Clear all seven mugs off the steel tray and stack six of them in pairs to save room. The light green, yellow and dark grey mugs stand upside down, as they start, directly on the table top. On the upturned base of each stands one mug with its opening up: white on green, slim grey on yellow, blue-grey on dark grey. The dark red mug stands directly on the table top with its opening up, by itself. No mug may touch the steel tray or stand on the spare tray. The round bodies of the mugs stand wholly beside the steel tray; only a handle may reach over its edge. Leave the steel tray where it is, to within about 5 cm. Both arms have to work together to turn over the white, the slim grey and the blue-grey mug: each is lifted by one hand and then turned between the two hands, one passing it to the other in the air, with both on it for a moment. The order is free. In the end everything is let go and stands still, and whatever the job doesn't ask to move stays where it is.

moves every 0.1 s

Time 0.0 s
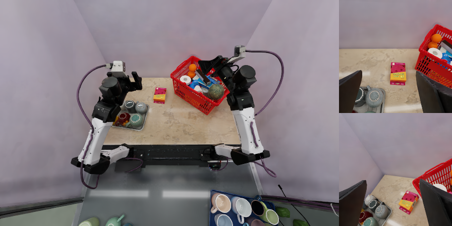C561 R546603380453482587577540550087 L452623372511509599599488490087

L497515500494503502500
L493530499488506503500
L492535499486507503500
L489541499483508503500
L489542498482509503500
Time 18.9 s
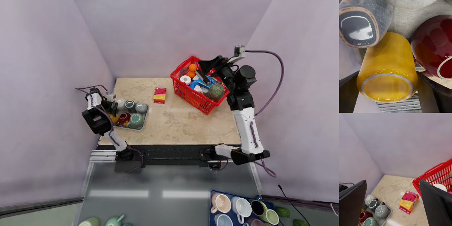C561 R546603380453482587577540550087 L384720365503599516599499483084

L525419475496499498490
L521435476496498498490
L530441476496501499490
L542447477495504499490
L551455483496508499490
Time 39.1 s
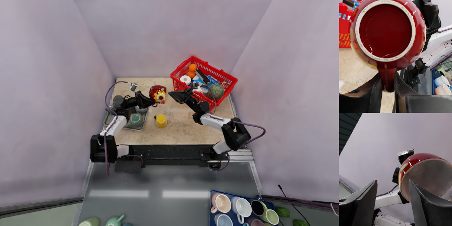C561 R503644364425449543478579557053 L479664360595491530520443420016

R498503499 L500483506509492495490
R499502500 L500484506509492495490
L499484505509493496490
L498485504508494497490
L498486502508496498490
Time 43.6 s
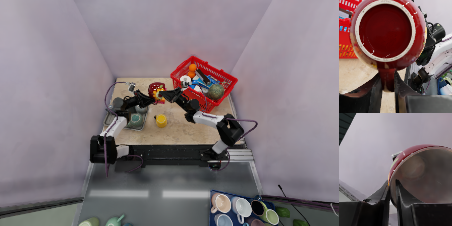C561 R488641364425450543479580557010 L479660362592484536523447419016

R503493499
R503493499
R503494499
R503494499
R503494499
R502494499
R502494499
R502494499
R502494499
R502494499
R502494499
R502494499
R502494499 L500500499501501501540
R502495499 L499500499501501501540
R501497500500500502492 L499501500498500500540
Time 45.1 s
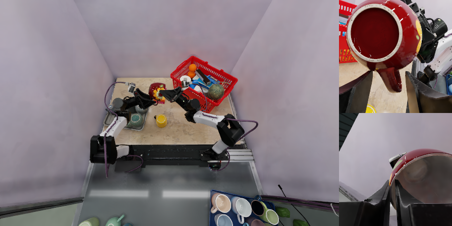C561 R489640364426449544478580556008 L479659362592483535525457413054

R498501498502499500493 L500504500490501499514
R500510497501499491493 L492505501488495502510
R502519497500499483493 L483504501489490505500
R506518495501499475493 L473507499492484511500
R507517491503498470493 L466511499494481514500
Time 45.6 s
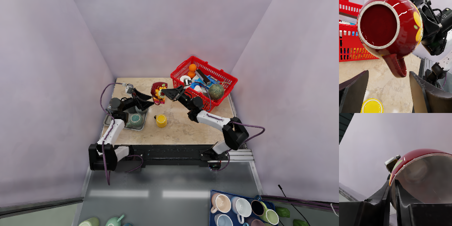C561 R492638364423456545485582555008 L474658361590488542536465414066

R505526490502498467493 L463526501492482516478
R502535491501497467493 L462542504488483516478
R498541494500497471493 L469545505484487512484
R498551495498497471493 L471548500483489511500
R499554496499497471493 L471545494485490512500
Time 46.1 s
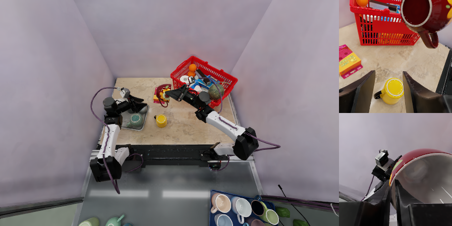C561 R497641361414477546507583555008 L461667362581505558557477422044

R501549494500497473493 L472539490488491511500
R503545492502497475493 L472538485488493512500
R503542490503496476493 L473540482487494512500
R503540490503496477493 L475540480487495512500
R502541490503496476493 L475543479485497511500
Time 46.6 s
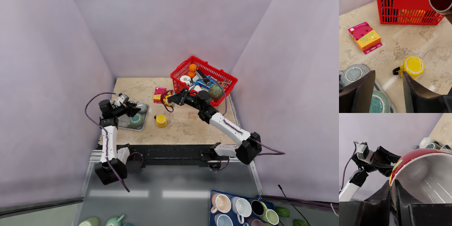C561 R500652360412500548528581552008 L449679359572522566569489429044

R501542489503496476493 L476545480483498511500
R500543489503497476493 L474546481482498511500
R499535491503496481493 L484536483483498507500
R499537490503496479493 L483536482484500508500
R500539489502495477493 L480535482485501511500
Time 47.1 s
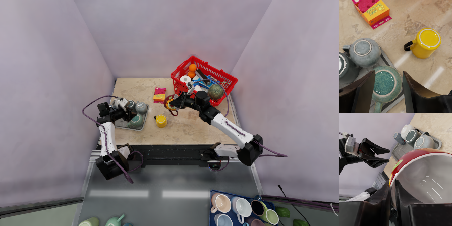C561 R503662358415518550546573551008 L439692357565541564571498430044

R500536489503496478493 L479529484487501511500
R501543489501495476493 L477533486486503512500
R501550490500495474493 L477536485486506513500
R500546491500495476493 L481530487487505510500
R500551490499494473493 L481532483485509509500
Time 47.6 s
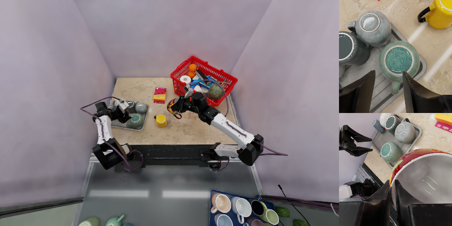C561 R505671356423537552562562549008 L428703356558559557565509424044

R500557490498494470493 L483531479484512509500
R501561488498494467493 L484529478482513506500
R503563486498495465493 L488527476482511503500
R506563485498495464493 L497516479485505498500
R507560485498495464493 L504506483487498494500
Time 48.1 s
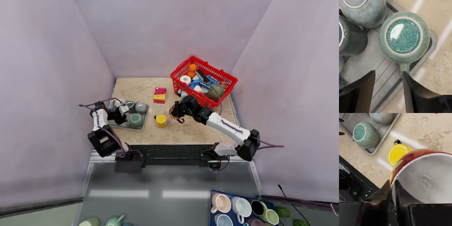C561 R506685352437559551577542548008 L420713355556571542550512414044

R508559486497495464493 L509500485489495492500
R509560485497495464493 L511498486489494491500
R509560483496495464493 L511498486489494491500
R508559482496495465494 L511499486489494491500
R509548485496495471494 L511499486489494491500
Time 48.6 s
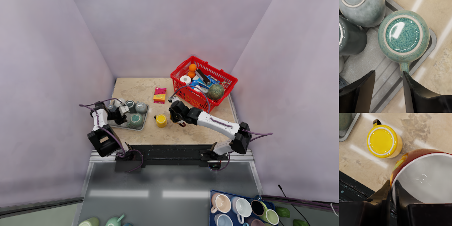C561 R505697348455574550586520547008 L420713355556571542549512414044

R510545486496496473494 L511498486489494491500
R512542487496496475494 L511498486489494491500
R511541487496496475494 L510499488491494492500
R512540486496495477494 L508499491493495493500
R514539486495495478494 L507499494496497495500
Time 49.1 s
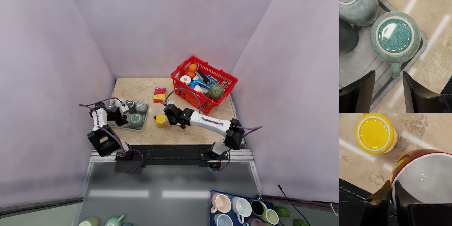C561 R504705346468581549588505548008 L422713352559571538553502415044

R516535486495496480494 L506499497498498496500
R516534487495496480494 L505499499
R516534486495496480494 L504499500
R517534486495495480494 L504500500
R517533486495495480494 L504500500
